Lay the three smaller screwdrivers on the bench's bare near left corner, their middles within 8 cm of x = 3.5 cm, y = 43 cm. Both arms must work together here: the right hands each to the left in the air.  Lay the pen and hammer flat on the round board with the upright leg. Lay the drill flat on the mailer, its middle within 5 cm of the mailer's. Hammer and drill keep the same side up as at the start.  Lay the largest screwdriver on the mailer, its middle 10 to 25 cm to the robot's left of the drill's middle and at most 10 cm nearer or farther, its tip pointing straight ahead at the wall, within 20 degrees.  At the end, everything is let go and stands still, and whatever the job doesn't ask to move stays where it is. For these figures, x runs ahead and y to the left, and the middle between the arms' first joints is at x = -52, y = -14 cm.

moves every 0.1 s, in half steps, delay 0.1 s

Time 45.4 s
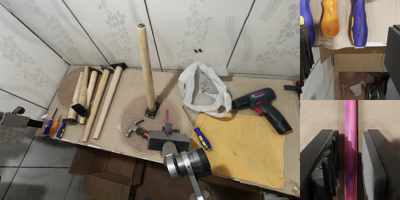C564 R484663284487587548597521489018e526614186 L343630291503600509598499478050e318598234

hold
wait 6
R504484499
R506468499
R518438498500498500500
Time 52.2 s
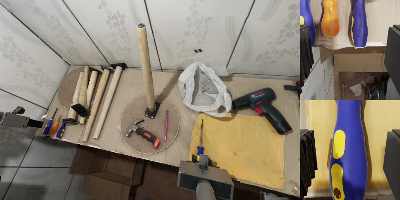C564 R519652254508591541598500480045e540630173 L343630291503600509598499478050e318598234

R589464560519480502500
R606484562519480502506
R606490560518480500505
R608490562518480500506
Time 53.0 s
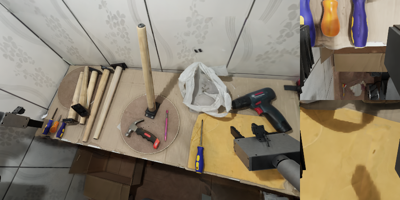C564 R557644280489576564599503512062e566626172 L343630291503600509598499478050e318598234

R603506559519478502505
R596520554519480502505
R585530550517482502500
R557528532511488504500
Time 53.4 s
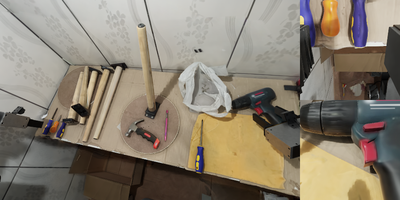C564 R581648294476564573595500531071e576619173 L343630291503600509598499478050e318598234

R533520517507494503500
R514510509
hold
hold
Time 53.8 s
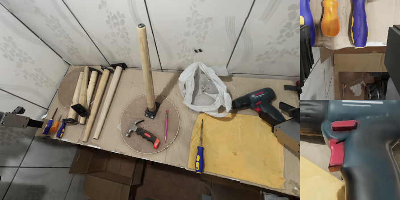C564 R584650296473562574594501534071e578615175 L343630291503600509598499478050e318598234

hold
hold
R507508515502500502500
R513518530507500503500
R507526521
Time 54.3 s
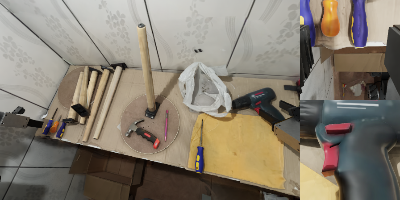C564 R586652300473559576594500534071e578614176 L343630291503600509598499478050e318598234

R502534510
R501532504
R498526500
R498522500
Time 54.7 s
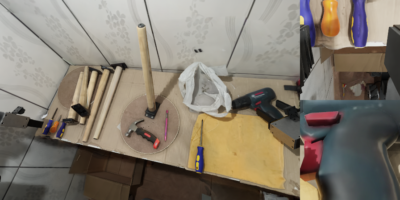C564 R587658301472559576594501534071e578611178 L343630291503600509598499478050e318598234

R500524500
R500518500
R500514500
R500508500
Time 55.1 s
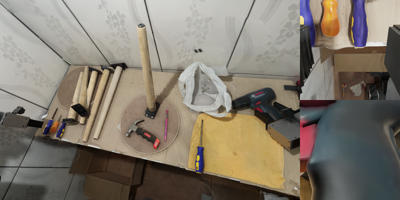C564 R586663301472559576594501534071e578611178 L343630291503600509598499478050e318598234

hold
R500500500500500500460
R500500500500500500460
R500500500500500500460
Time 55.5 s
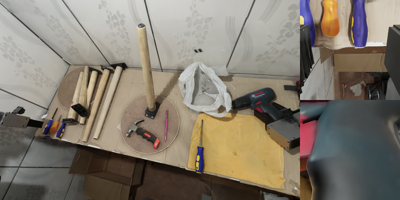C564 R586663301472559576594501534067e578611179 L343630291503600509598499478050e318598234

R500500500500500500460
R500500500500500500460
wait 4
R500488500
R500476500
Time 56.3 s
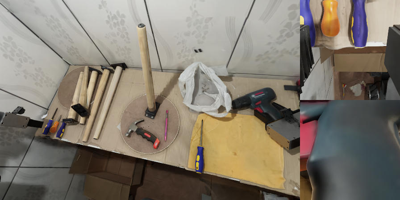C564 R586663300472560575594501534067e578613177 L343630291503600509598499478050e318598234

R493468477
R488456456
R482474430
R476496413
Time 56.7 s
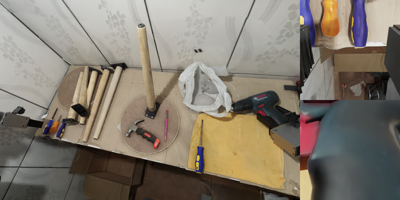C564 R584656292472560575594501534066e577621169 L343630291503600509598499478050e318598234

R473502406
R473502410
R456498416
R444500423500498500490
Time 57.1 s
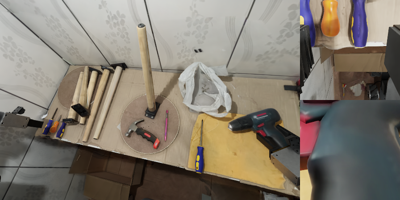C564 R577656272473560575594501534066e576634153 L343630291503600509598499478050e318598234

R422498454
R410498483
R434520498
R466546506
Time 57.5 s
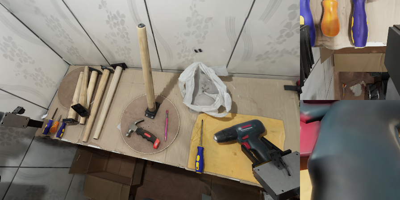C564 R562657266472560575594501535066e571640146 L343630291503600509598499478050e318598234

R484540504
R492520500
R498508500
hold
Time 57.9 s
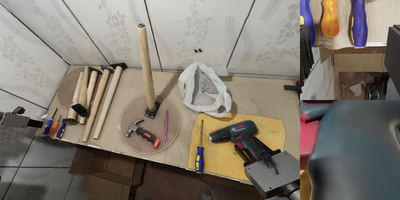C564 R560662267472559576594500535066e568641144 L343630291503600509598499478050e318598234

R500500500500500500514
R500500500500500500507
hold
hold
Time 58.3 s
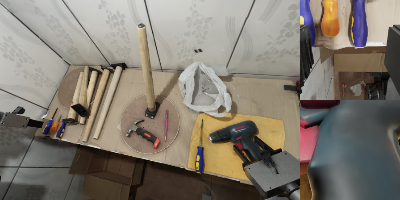C564 R560662267472559576594500534074e568641144 L343630291503600509598499478050e318598234

hold
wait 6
R500488500
R500476498
R500454500
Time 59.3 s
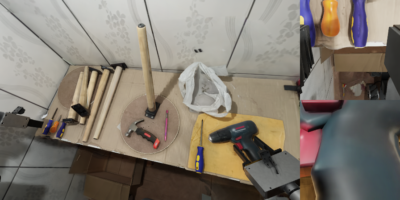C564 R559660267472559576594501535074e569641145 L343630291503600509598499478050e318598234

R500436500
R502422491
R504420483
R515432441
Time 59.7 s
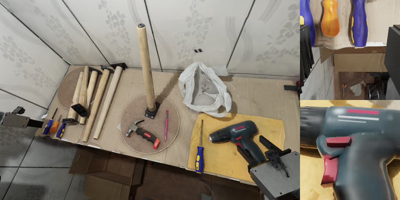C564 R559645265472559575594501535074e572639145 L343630291503600509598499478050e318598234

R521446403
R525462394
R525470394
R518482426
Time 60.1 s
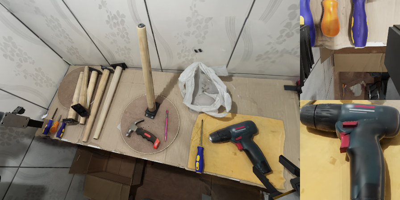C564 R564634244472559576594500535074e578639137 L343630291503600509598499478050e318598234

R513490458
R504498481
R503500495
hold
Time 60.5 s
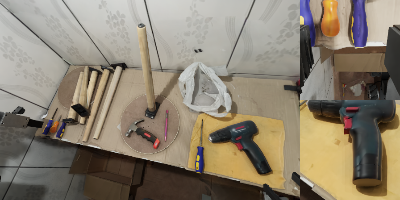C564 R565633238472559576594500534074e580639131 L343630291503600509598499478050e318598234

hold
hold
hold
hold
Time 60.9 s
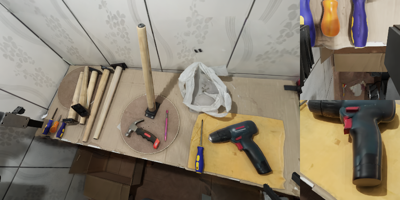C564 R566633238472559576594500534074e580639131 L343630291503600509598499478050e318598234

hold
hold
hold
hold
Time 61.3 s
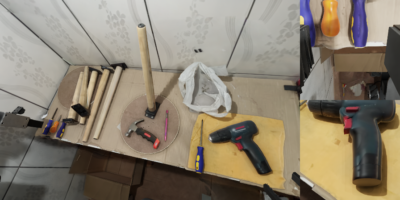C564 R566633238472559576594500534074e580639131 L343630291503600509598499478050e318598234

hold
hold
hold
hold
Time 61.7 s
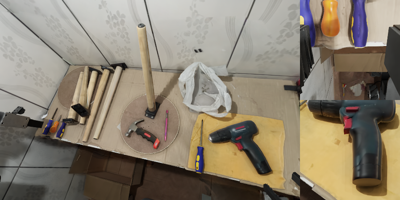C564 R566633238472559576594500534074e580639131 L343630291503600509598499478050e318598234

done
